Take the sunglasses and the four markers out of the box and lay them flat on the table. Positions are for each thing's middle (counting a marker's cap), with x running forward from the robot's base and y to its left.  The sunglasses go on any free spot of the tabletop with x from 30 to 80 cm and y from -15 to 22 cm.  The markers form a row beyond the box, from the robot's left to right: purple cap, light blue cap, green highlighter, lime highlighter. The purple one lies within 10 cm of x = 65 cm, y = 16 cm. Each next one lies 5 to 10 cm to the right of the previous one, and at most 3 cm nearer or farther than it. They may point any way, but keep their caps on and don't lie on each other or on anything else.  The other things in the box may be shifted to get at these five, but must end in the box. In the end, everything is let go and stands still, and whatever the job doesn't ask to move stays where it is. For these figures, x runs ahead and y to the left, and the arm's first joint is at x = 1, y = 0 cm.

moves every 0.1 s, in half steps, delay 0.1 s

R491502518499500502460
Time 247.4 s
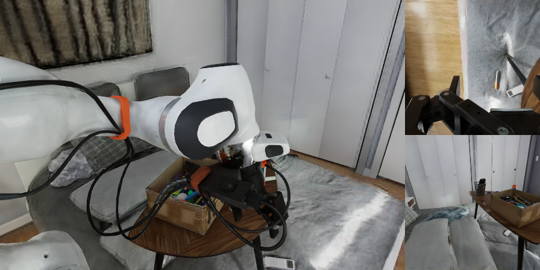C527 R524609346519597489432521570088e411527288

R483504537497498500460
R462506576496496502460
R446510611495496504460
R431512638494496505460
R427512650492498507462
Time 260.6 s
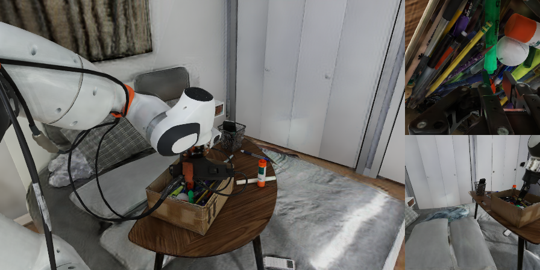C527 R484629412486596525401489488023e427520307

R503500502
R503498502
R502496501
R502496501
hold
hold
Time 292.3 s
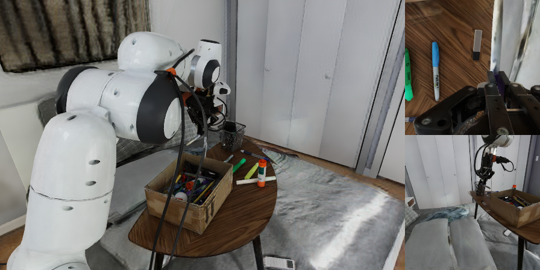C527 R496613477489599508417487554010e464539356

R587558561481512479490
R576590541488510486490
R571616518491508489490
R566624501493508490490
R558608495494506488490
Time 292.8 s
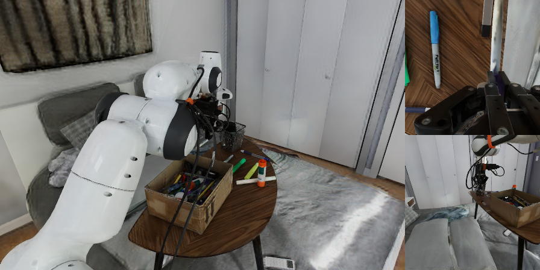C527 R502630487494600502418494557010e468555371

R551588488494506488490
R546558481494506488490
R544536478494504488490
R543514475495504486490
R544502473493504485490
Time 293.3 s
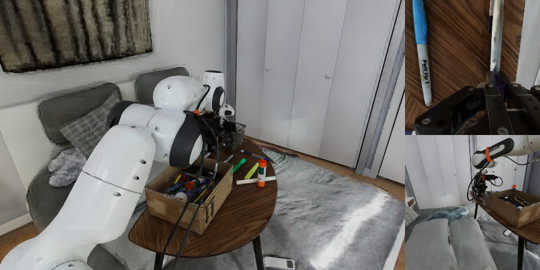C527 R502644489493600502418493557010e470561374

R544498473493504485490
R543496472492504487490
R543496472494504488490
R546496471494504488490
R539494474494504488490
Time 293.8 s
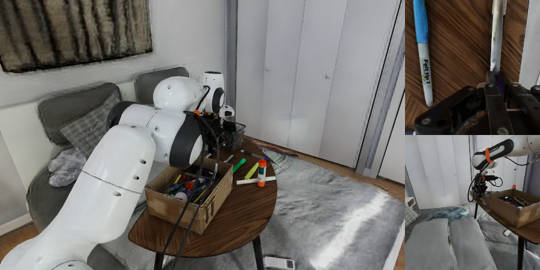C527 R505644489496600502419495558010e470561374

R525494479496502492490
R509494484
R497494490
R494496495
R494498498
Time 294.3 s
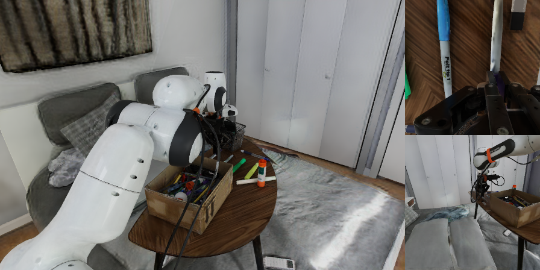C527 R508643486499600500419500559010e471559373

hold
hold
R500502503
R502502504
R502500504
R502500504
R502500504
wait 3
R500510503
R500518503
R500522503
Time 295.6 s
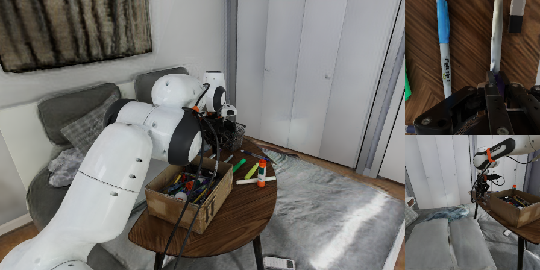C527 R508643486500600500419500559010e470559373

R500524503
R499520502499500502517
R499514502499500502517
R499480502500500500517
R498448503500500500509
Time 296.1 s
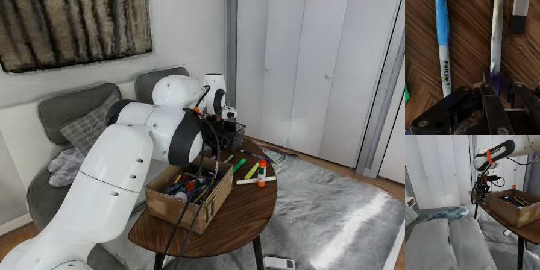C527 R508645485499600500419500559027e470558373

R490400493503524502500
R481360479505548506500
R466348455509574511490
R457352434511590515490
R449388391510598517492
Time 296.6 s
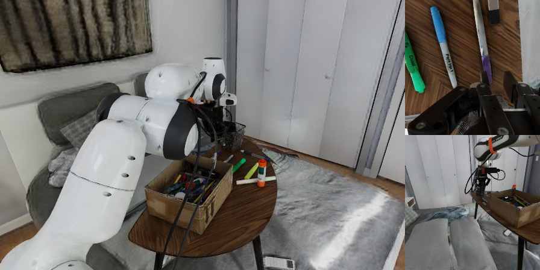C527 R507624486499600507440493580017e467549366

R442420356510602517500
R437456325513604517500
R431482303511604515500
R422510282509604519500
R410548261502602521500
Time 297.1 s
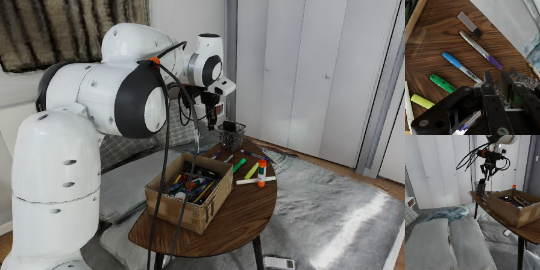C527 R502602468500597524501476597017e454529343

R409580269499596522500
R414596286499590522500
R436604344501566516500
R463586406504546508500
R484574464505524504500
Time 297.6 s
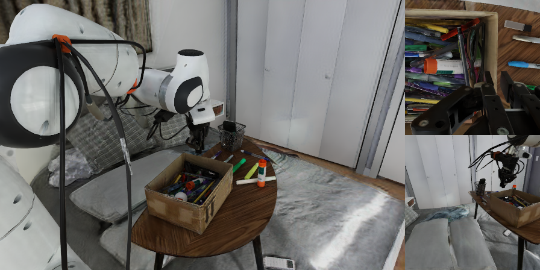C527 R492615436502597524550478584017e438520321

R494570501505512504500
R497558518502506504500
R498550523
R497530525
R493516522
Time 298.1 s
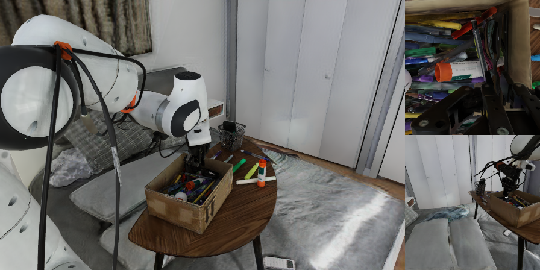C527 R492626434504597525555478580017e437519320

R492504521
R491498518
R491496518
R491496518
R491496518
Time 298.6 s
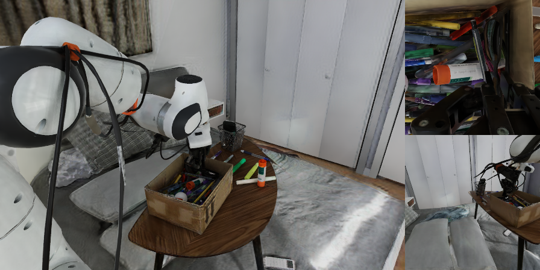C527 R492627435503597525555478580017e438520321

R494498515
R497500510
R501500506
hold
hold
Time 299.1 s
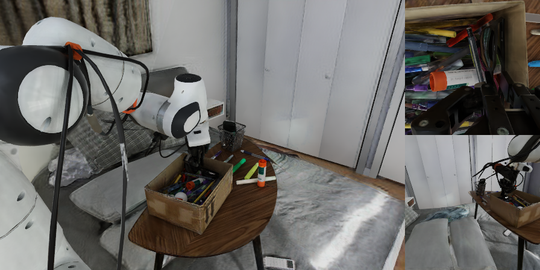C527 R492626437503597525556477580017e439520322

hold
R498500496
R498500496
R498500496
R498500496
R498500496
R498500496
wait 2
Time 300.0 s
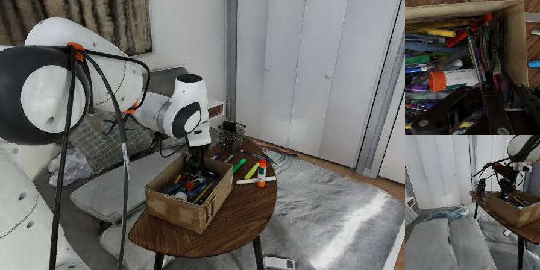C527 R492627437502597525556478580017e439520323

hold
R499510504501494498500
R499522512501490498500
R499528512501490498500
R499532512503492500500
R500530510503494500500
R500526507
R500520507
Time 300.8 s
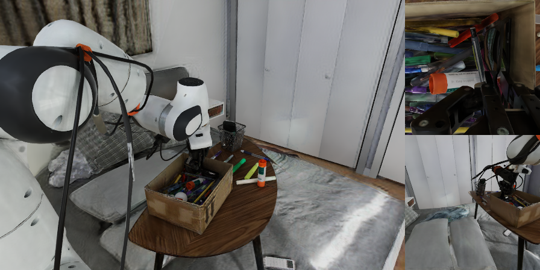C527 R491631437501597524553480582017e440520324

R501514506
R501510506
R501508506
R501508506
R501508506
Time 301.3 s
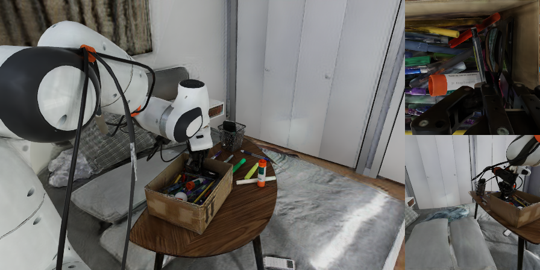C527 R491631437501597524553479582017e441520325

R499508504
R498506503
hold
hold
hold
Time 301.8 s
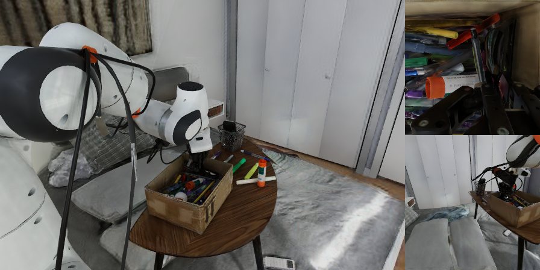C527 R491632438501597526552477583017e441520325

R501500498500500500482
R501500498500500500482
R501500498500500500485
R503498500500500500494
R502498501500500500495
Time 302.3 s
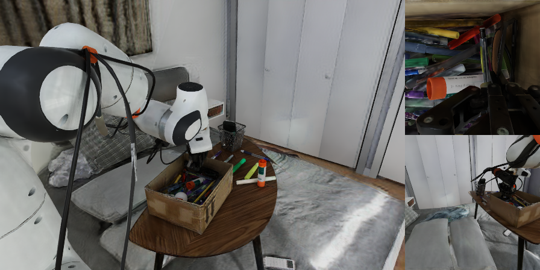C527 R491633438501597525552478583005e441520325

R502498501500500500495
hold
R498478499
R497460498
R493420492
